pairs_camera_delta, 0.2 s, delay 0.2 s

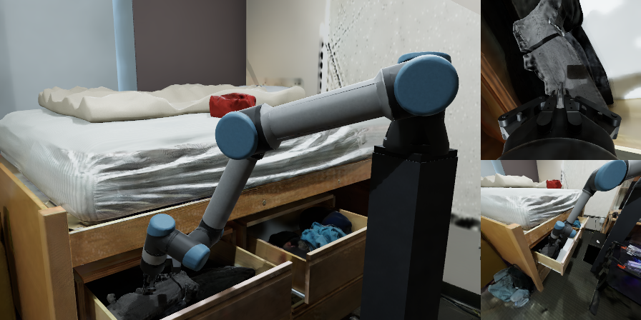R -306 421 1280, -27 82 51, 26 57 -78, 8. Camera 203, 0 -97 -22

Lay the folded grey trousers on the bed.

position x=+2 y=-9 z=-5 rotation rx=+0.1 ry=+0.0 rz=+0.1 grip=-8
